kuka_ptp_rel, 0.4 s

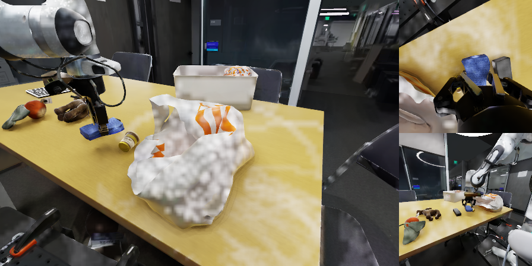R joints 15 4 10 -143 -5 149 57, 432 199 64, 3 0 -100, 47 88 1, 56. Camera 52 -302 336, 81 36 -46, 41 -91 1

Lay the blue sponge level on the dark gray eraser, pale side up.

PTP_REL {A1 2.36, A2 11.37, A3 0.85, A4 16.22, A5 -3.46, A6 -5.10, A7 -2.44}
GRIP(16.6)
